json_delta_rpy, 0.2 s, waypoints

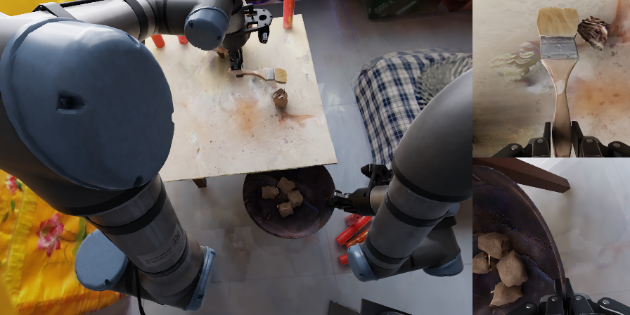R 311 -131 -96, 0 55 -84, -4 -84 -55, 6. L 574 219 112, 1 -4 -100, -94 -33 0, 25. Camera 65 -1 740, 35 21 -91, 30 -95 -10

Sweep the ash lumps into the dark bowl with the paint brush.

{"right": {"position": {"x": -14.6, "y": 7.5, "z": -1.1}, "rotation": {"roll": 0.0, "pitch": 0.0, "yaw": 0.5}, "grip": 0.00}, "left": {"position": {"x": -1.5, "y": -0.3, "z": -31.9}, "rotation": {"roll": -1.4, "pitch": -0.2, "yaw": -0.5}, "grip": 0.00}}
